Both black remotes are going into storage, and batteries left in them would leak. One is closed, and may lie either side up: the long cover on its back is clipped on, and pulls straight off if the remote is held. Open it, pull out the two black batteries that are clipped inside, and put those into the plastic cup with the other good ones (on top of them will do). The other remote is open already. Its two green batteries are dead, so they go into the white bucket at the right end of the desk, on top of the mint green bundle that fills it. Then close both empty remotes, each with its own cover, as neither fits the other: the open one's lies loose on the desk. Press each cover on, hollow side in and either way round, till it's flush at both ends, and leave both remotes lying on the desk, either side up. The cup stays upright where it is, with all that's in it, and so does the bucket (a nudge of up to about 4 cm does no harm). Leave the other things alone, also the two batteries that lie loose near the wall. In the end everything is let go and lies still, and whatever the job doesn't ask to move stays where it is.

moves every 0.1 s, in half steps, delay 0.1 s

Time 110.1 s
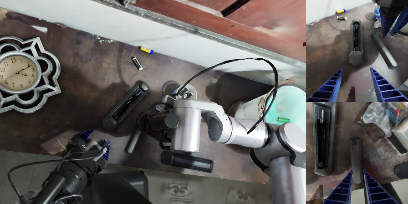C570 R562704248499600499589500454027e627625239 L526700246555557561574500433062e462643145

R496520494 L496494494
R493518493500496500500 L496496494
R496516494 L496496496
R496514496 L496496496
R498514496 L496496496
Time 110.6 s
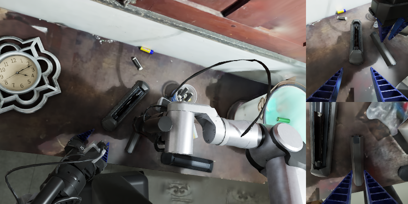C570 R560708247500600500590500456027e625627239 L525699244555557561574500433062e461642144

R498512496500498500500 L496498496
R498512496 L498496498
R498510496 L498498498
R500506498
hold
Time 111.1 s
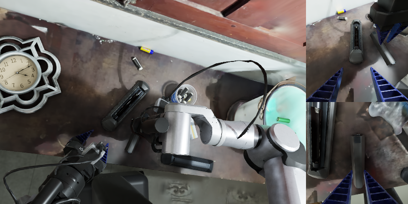C570 R560710246500600500590500457027e624628239 L525699244555557561574500433062e460641144

hold
hold
R500512498500498500521
R502520498500498500521
R502522498500498498511
R502518500
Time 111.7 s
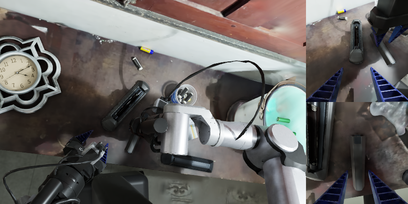C570 R560713246500600500591500458047e624629238 L524699244555557561574500433062e460641143

R500510498
R502510500
R500512500
R502512500
R500512498
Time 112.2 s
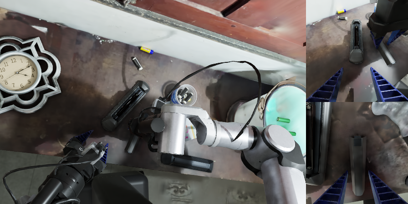C570 R560715246500600500591500458047e623630238 L524699244555557561574500433062e460641143

R500508500
R500504498
hold
hold
hold
R500502500500500500460
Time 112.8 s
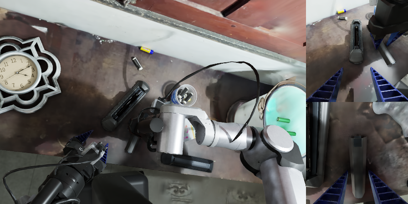C570 R560716246500600500591500458047e623631237 L524699244555557561574500433062e460641143

R500500500500500500460
R500500500500500500466
R500500500500500500468
R500500500500500500468
R500500500500500500468
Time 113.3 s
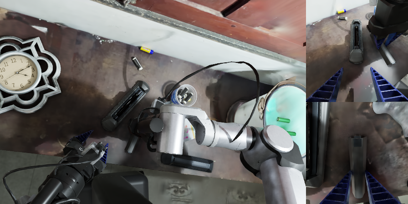C570 R560717246500600500591500458032e623630238 L524699244555557561574500433062e460641143

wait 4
R500478500
R500456502500502500490
R492450525502508502490
R484458544502514502490
R481468556500514502490
R477474558500512502490
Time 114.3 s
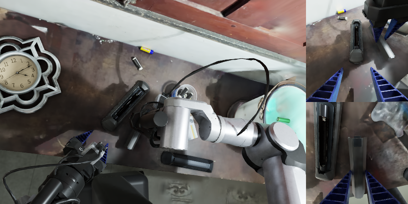C570 R557707252499600500587501452032e621627240 L524699244555557561574500433062e460641143

R479480560502514500490
R479482558502514500490
R489490535500508500490
R491496533500508498490
R487498535500510498490
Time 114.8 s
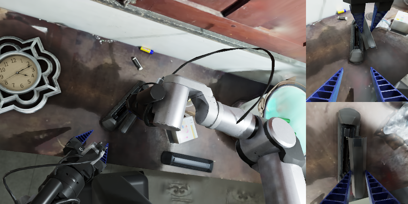C570 R553704264500600500582501443032e615624243 L524699244555557561574500433062e460641143

R487496537500510500490
R492498525500508500490e482504500
R495506514500508500490e486510495
R497514508498506500490
R499516508498506500490
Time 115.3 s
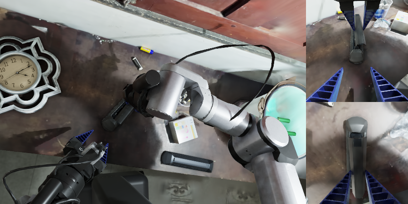C570 R551705269500600500579500438032e610624244 L524699244555557561574500433062e460641143

R499512508500506500490
R499510506
R498510504500504500490
R498510504500504500490
R499510506500506498490
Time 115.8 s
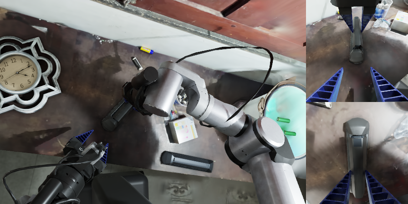C570 R550708271500600500576500435032e608626243 L524699244555557561574500433062e460641143

R498506504
hold
hold
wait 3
R500506500
R500510500500500502490
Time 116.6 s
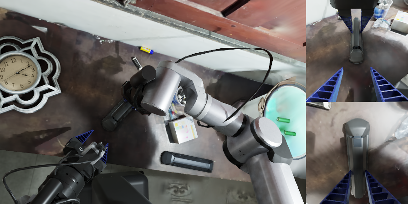C570 R550709272501600500574500433032e607626243 L524699244555557561574500433062e460641143

R502512498
R504510500
R504508500498502500490
R502508498
R500508498
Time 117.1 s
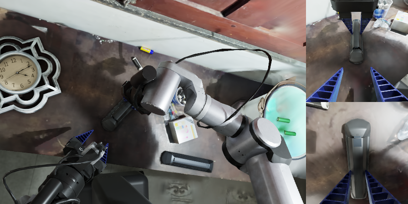C570 R550711272500600500574500433032e607627242 L524699244555557561574500433062e460641143

R500508498
R500508498
R502508498
R502510498
R502510498
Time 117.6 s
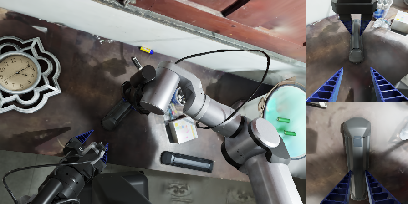C570 R550712272500600500574500433032e606627242 L524699244555557561574500433062e460641143

R500508498
R500508498
R500500500
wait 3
R500502500500500500516
R500502500500500500516
